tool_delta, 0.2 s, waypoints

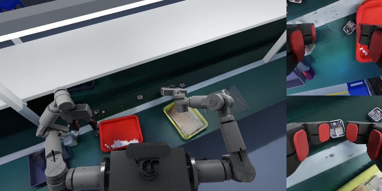R 197 1239 845, -1 77 64, 100 4 -3, 14. L -435 1171 472, 0 100 -3, 100 0 2, 106. Camera 1293, -2 85 53, 100 2 0

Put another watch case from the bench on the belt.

R472375507524503465491 L502501499
